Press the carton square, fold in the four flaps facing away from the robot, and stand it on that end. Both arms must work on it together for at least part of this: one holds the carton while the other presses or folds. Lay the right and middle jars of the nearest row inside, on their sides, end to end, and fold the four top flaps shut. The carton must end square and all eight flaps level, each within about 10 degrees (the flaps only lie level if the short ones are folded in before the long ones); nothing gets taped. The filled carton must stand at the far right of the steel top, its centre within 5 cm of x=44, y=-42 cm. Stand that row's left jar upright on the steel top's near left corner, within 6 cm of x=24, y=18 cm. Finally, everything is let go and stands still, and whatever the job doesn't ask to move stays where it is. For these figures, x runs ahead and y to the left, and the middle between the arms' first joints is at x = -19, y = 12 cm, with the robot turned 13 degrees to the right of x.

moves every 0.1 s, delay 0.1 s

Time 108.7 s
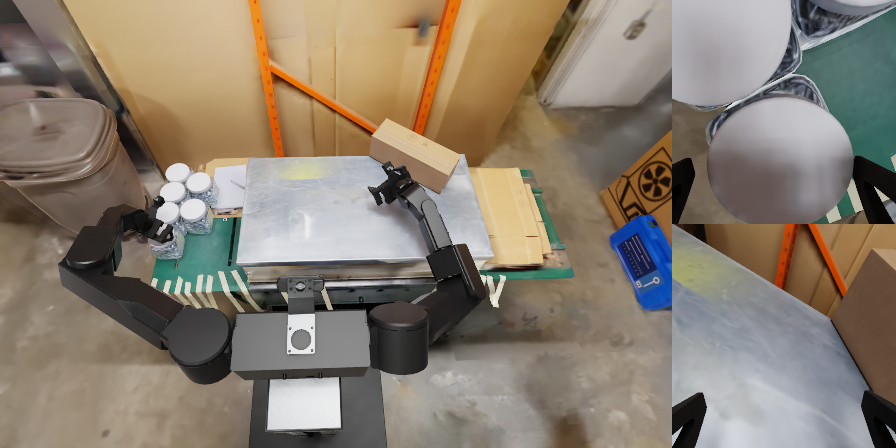C558 R543751444452547574577481561099e602743341 L349789407508598518592499462100e360697339

R489486478e510495490 L503507500
R489488476500496499500 L503507501
R487493479500496500500 L503506500
R488494483500497500500 L503505500
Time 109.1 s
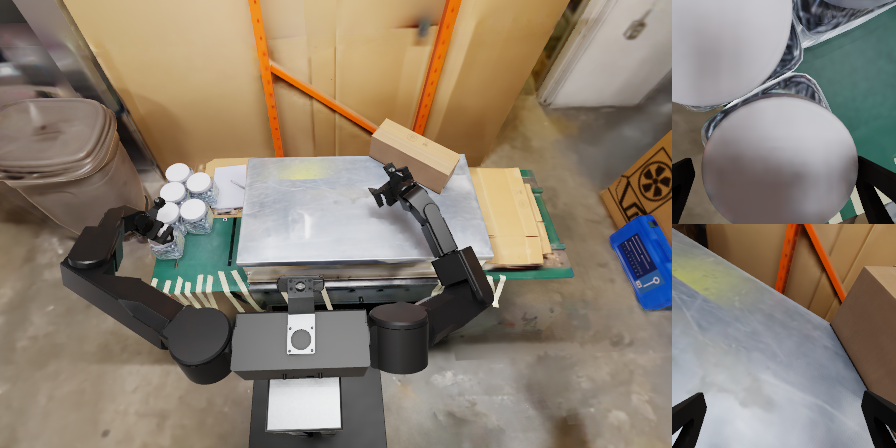C558 R542746438452546575577481561099e605741338 L349790407508598518592499462100e361698340

R491495485500497500500 L503504500
R493493488501497500500 L503505500
R493495488 L503505500
R492496488 L503505500
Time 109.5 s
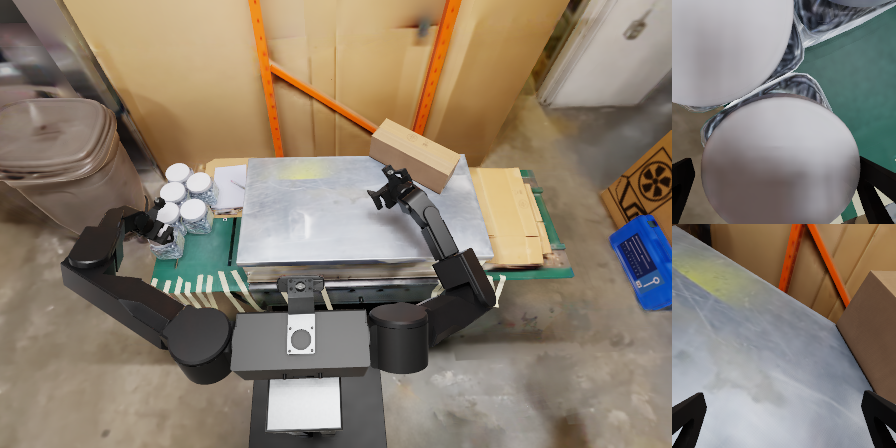C558 R541744435452546575577481561099e606741336 L349790407508598518593499462100e361698340

R492496488 L503505501
R493497491 L503505501
R494499493 L503506500
R494500494 L502505500499501501475
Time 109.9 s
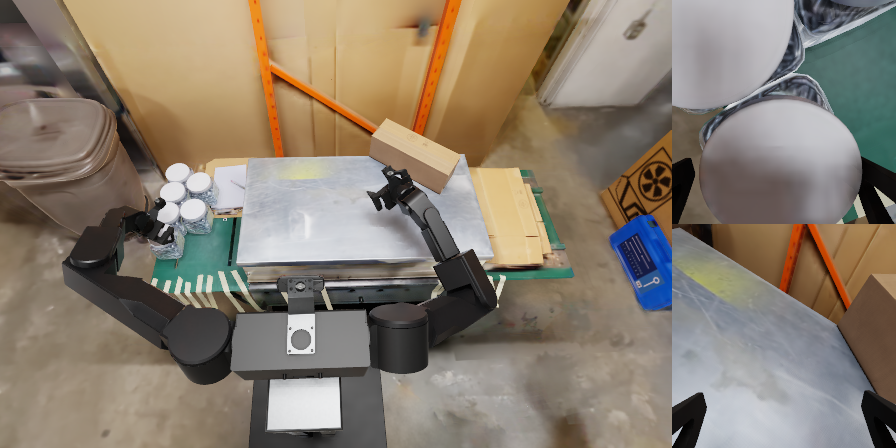C558 R541743434452546575577481561099e606741336 L349791408508598518592499462100e361698340

R494500494 L503503500499501500475
R494500494 L500502500500500500486
R494500494 L501502500500500500486
R496501496 L501502500500500500486
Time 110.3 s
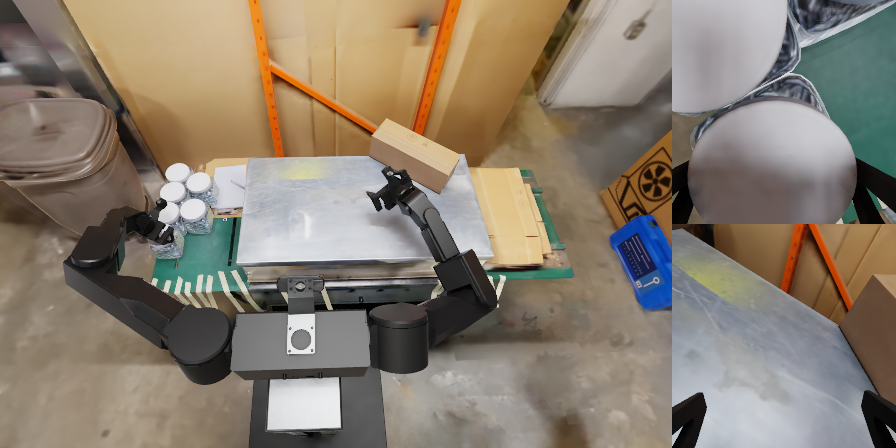C558 R540743433451546574576481562099e607741335 L349791408508598517592499461091e361699341

R498501497 L501502500
R499501499
hold
L501502500
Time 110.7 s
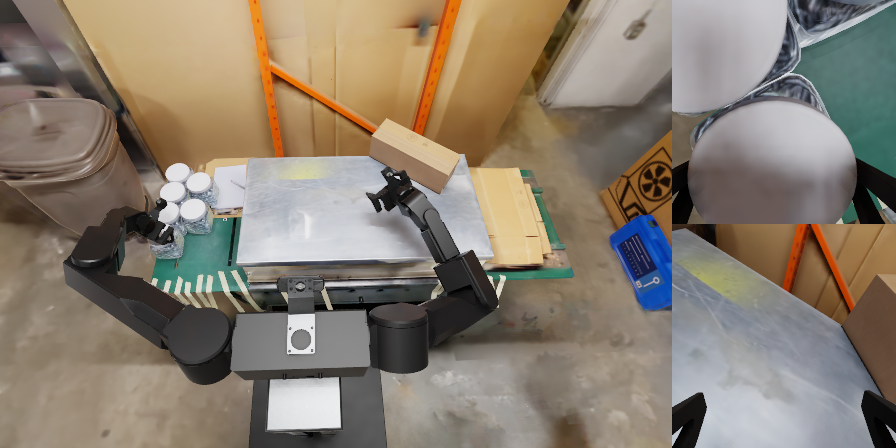C558 R540743432451546574576481562099e607741335 L349791407508598516592499461091e361698341

L501502500
L501502500
hold
L501502500
L501497501
L501493501
L501484502
L501478502
L502466504
L501455506503500499490
L509437508506500498490
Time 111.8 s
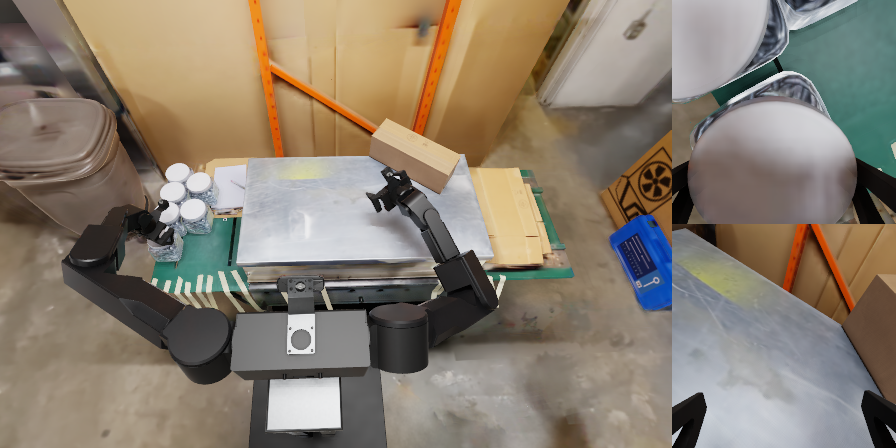C558 R540743432451546574576481562099e607741335 L351788404505599509591499458091e360695338

L520426509507500497490
L530423507508502496490
L539425507507505495490
L543429506507506495490
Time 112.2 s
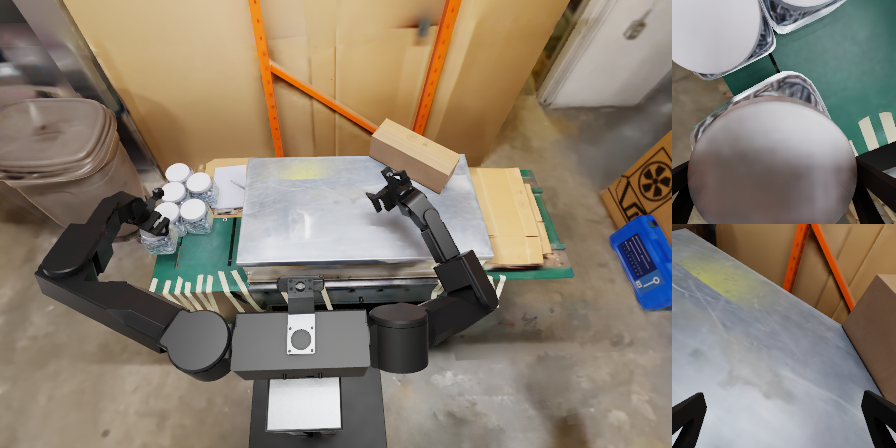C558 R540743432451546574576481562099e607741335 L356767403504600509592500460091e356686330

L542430507508505496490e491486476
L543438504508504496490e493489479
L547445502508505495490
L548455500506507496490
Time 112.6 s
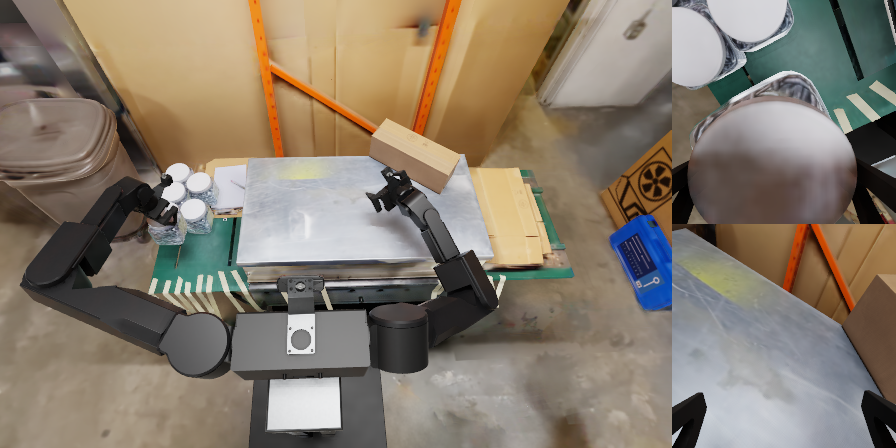C558 R540743432451546574576481562099e607741335 L372750402505599509590499456091e354682324

L546460500507508497490
L541466502507507498490
L542470501506507497490
L544472502506507497490
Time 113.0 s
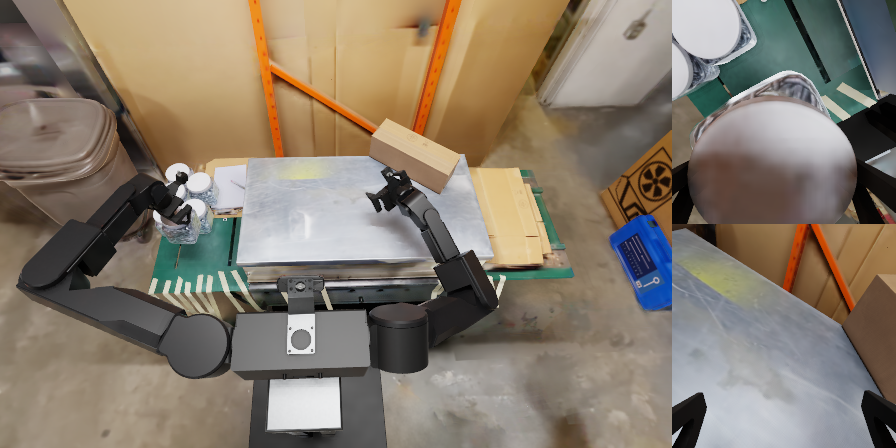C558 R540743432451546574576481562099e607741335 L382746400506599509588499453091e354680324

L550474502506508497490
L539474504507507498490e506485506
L539475503507507497490e507484506
L538478501505506499490
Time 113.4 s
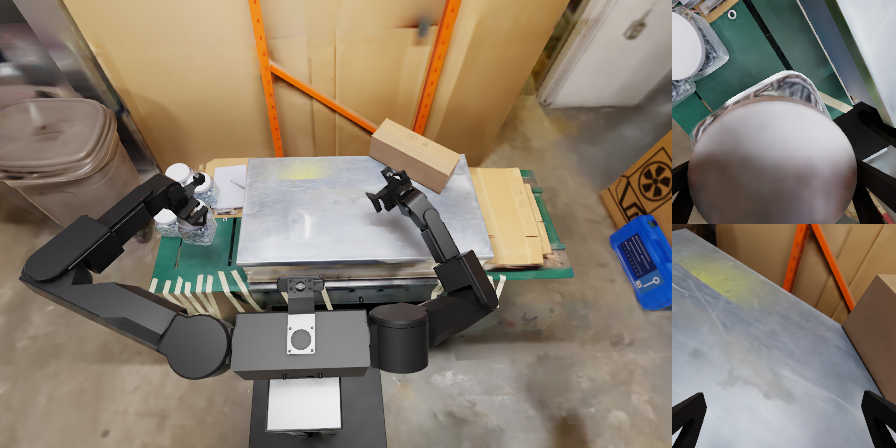C558 R540743432451546574576481562099e607741335 L396744400508599511585499448091e356678328

L545483499504507498490
L539483499504508498490
L539482499505508498490
L539483499505505498490
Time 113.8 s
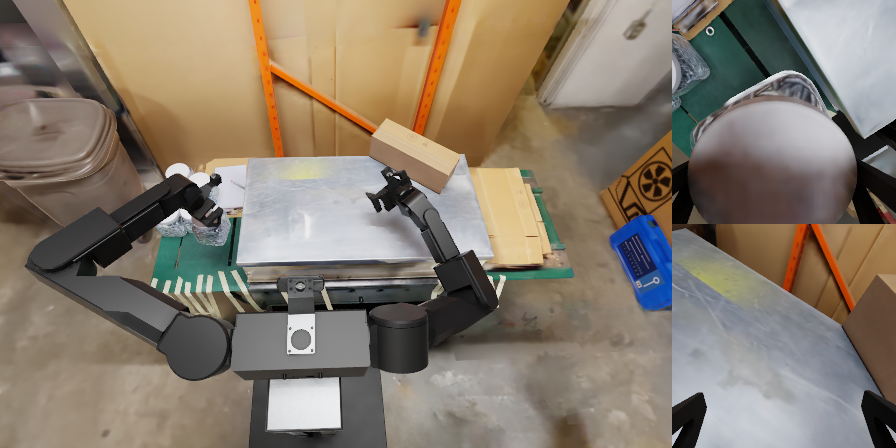C558 R540743432451546574576481562099e607741335 L408745399507599510583500444091e360675334

L546483499504507498490
L540483498504508497490
L540483497504507497490
L539482498504505497490e514486513
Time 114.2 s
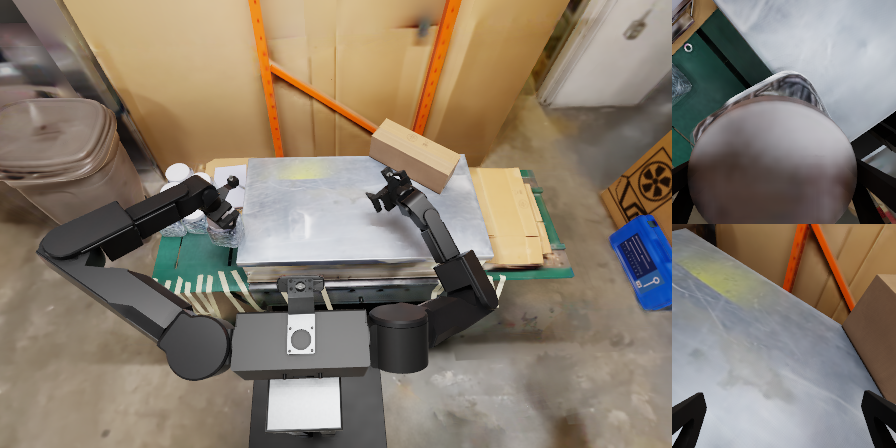C558 R540743432451546574576481562099e607741335 L420745397509599509581498441091e365674340

L546483498505507498490e519484519
L537481498505508499490
L536483497504508498490
L535484499504505498490
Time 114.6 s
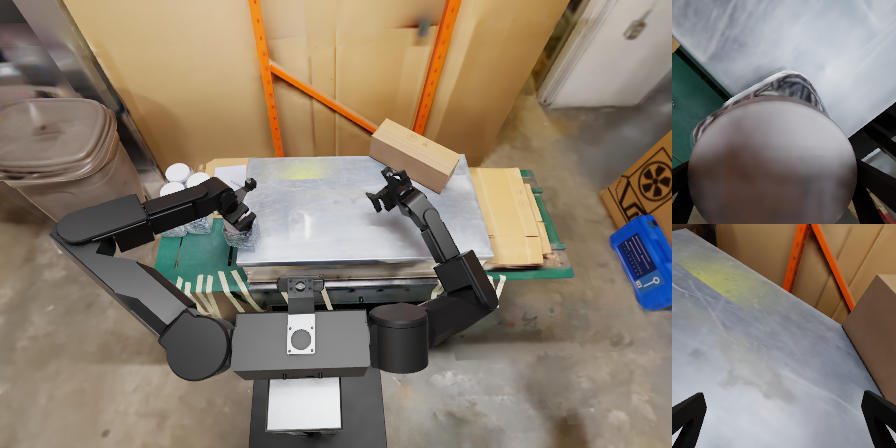C558 R540743432451546574576481562099e607741335 L432745396509599509577499436091e370672347

L539485499504506498490
L533484499504507497490
L522491498503505497490
L513496501504502497490
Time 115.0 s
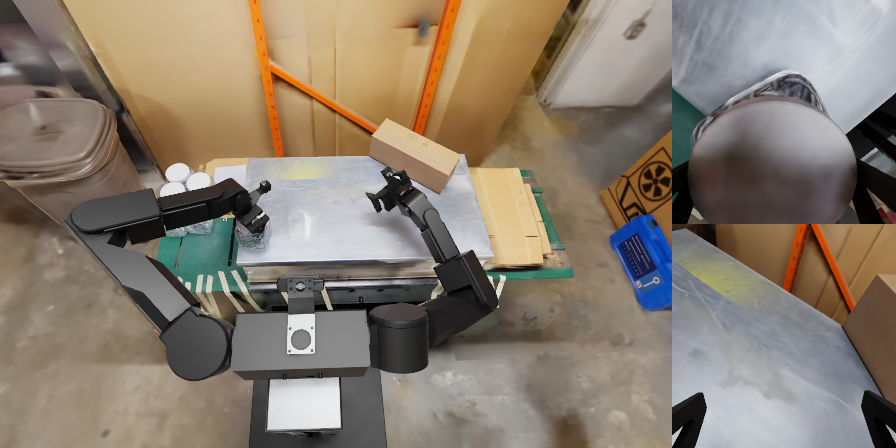C558 R540743432451546574576481562099e607741335 L441746395509599509574499433091e374671352

L513499501503502497490
L512496501503502498490
L509495503504502498490
L507497502503502498490
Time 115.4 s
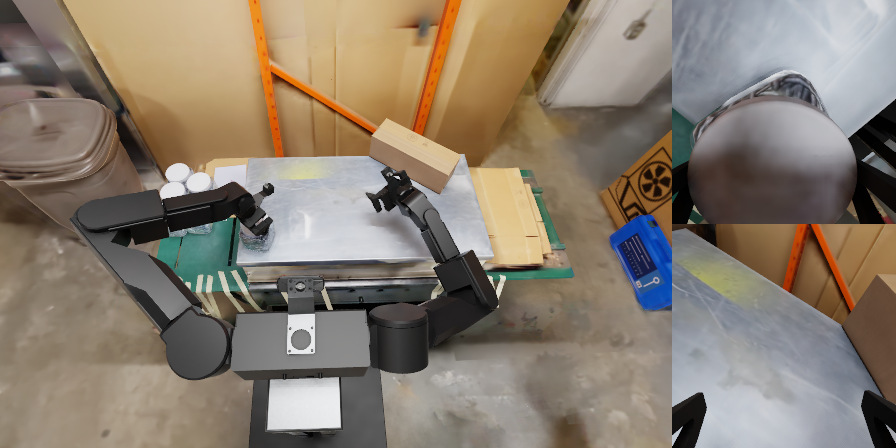C558 R540743432451546574576481562099e607741335 L443749396511599511575499433091e375673353

L505500499
L505502499
L504502499
L504503499
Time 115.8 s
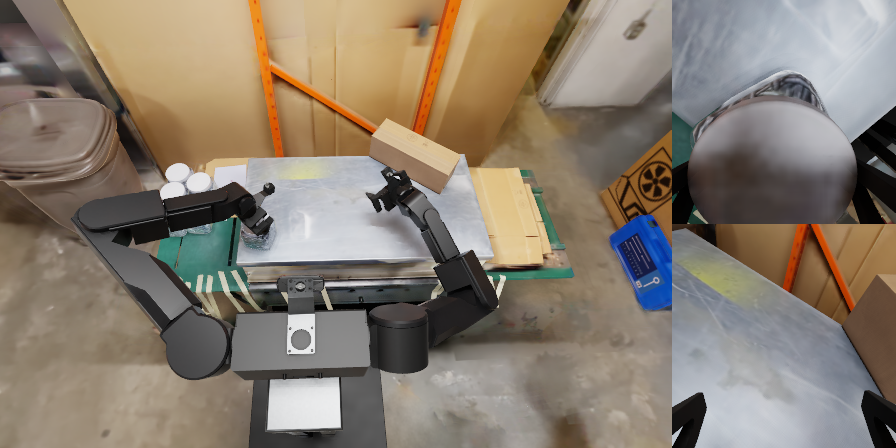C558 R540743432451546574576481562099e607741335 L443749396511599512574500433091e375673353

L504502499
L504501499
L504501499
L504501498
L505501498
L505501498
L504501498
L504501497
L505501497500502500514
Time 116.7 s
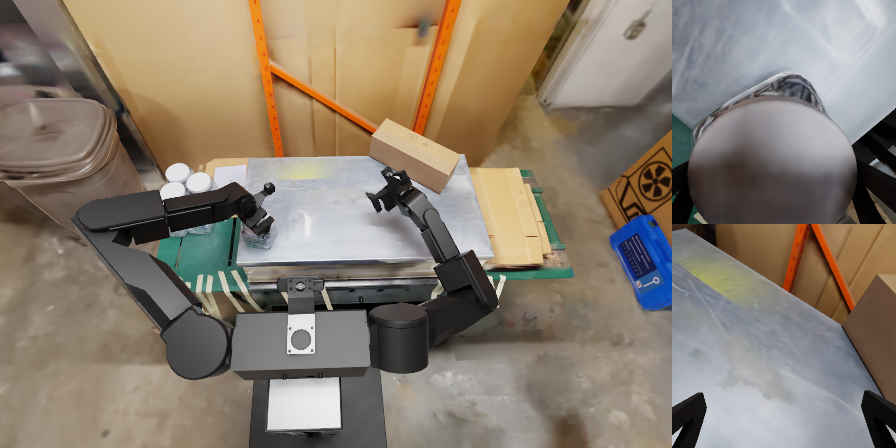C558 R540743432451546574576481562099e607741335 L443749397512598513574500433091e375673354

L504501498500502500511
L505500498500502499509
L503499497
L501499498
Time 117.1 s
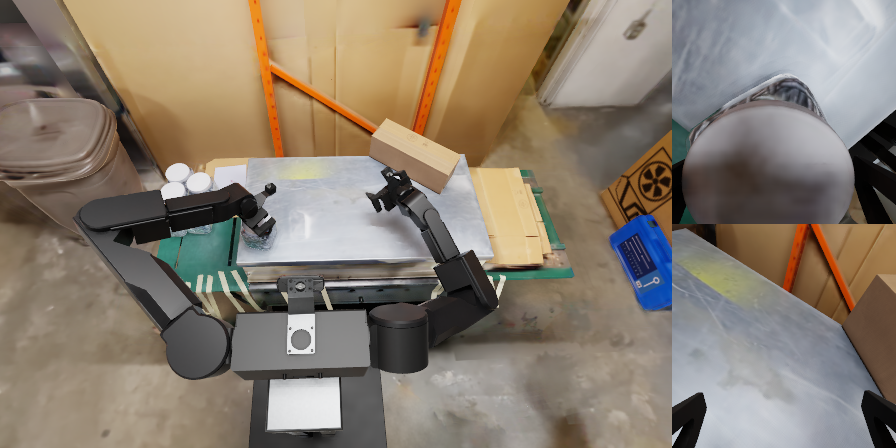C558 R540743432451546574576481562099e607741335 L444749397512598513574500432099e376673354

hold
hold
L500494499
L499489499
L497470498
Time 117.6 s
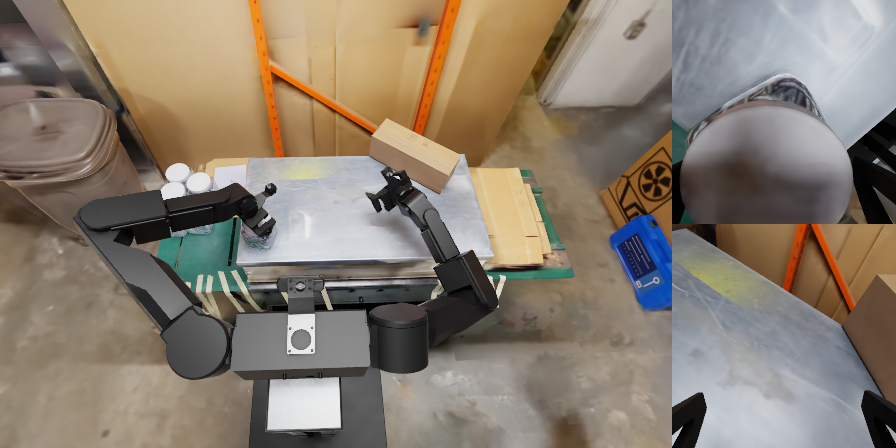C558 R540743432451546574576481562099e607741335 L444750396512599512574500432099e375672353

L496453495
L496438496504501499500
L493438495504500499500
L495464496
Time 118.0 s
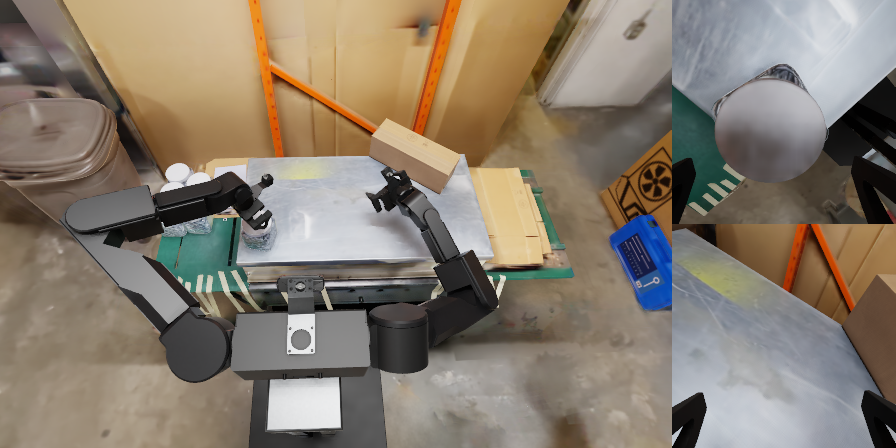C558 R540743432451546574576481562099e607741335 L442729394511599512573501432099e374665348

L497484500502500498500
L498498498
L497500498
L497500499
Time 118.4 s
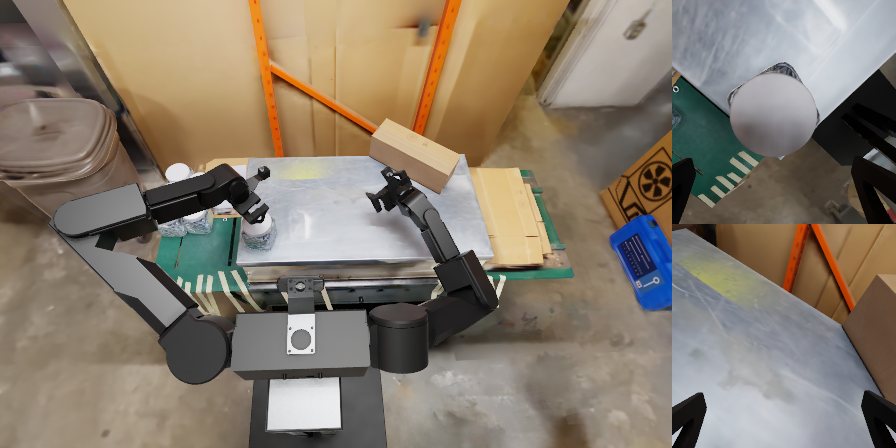C558 R540743432451546574576481562099e607741335 L442726394511598513573501431099e372663345

L498500499
hold
hold
hold
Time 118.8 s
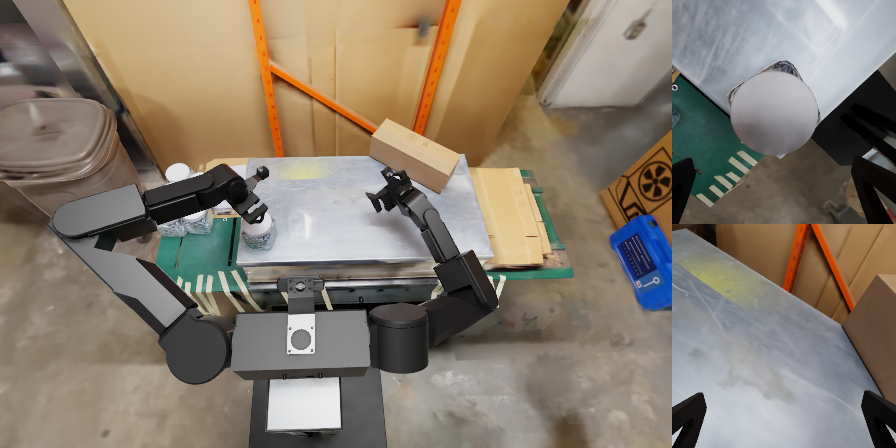C558 R540743432451546574576481562099e607741335 L442726394512598513573501432099e372663345

hold
hold
hold
hold
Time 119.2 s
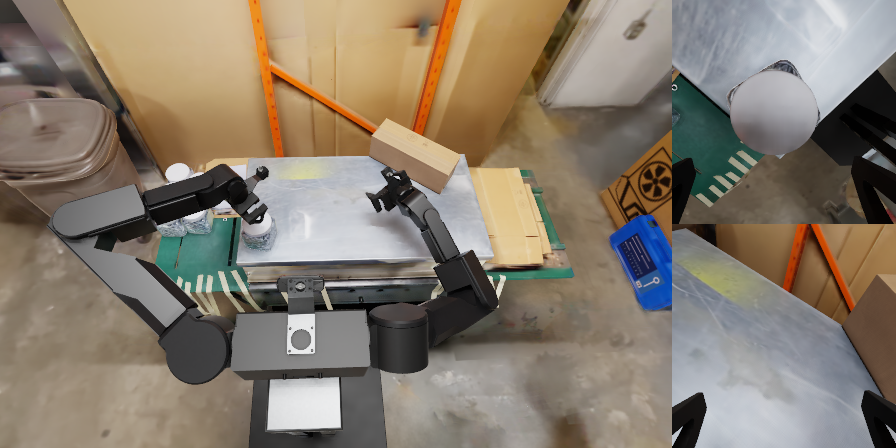C558 R540743432451546574576481562099e607741335 L442726394512598513573500432099e372663345

hold
hold
hold
hold
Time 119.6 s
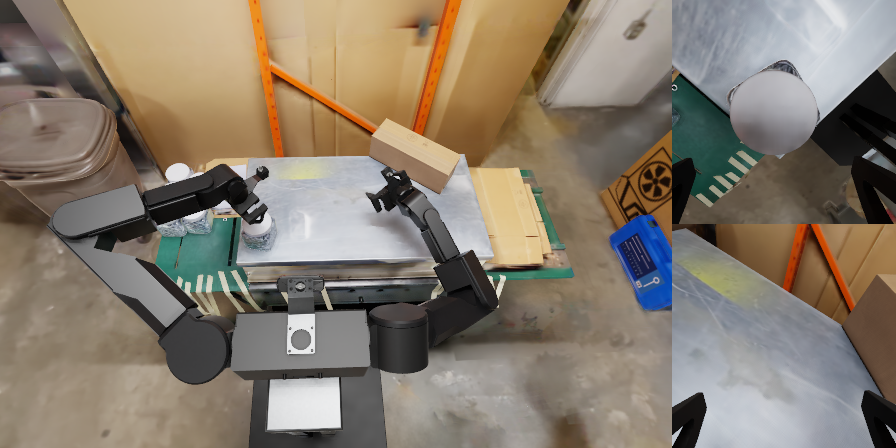C558 R540743432451546574576481562099e607741335 L442726394512598513573500432099e372663345

hold
hold
hold
hold
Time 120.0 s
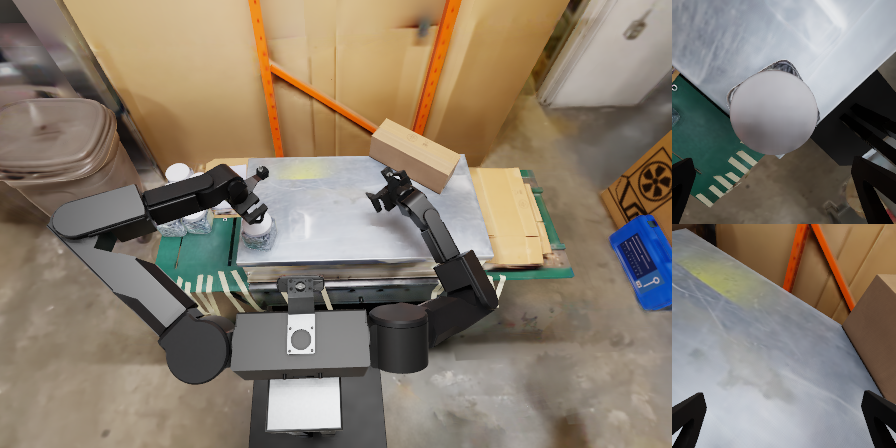C558 R540743432451546574576481562099e607741335 L442726394512598513573500432099e372663345

done
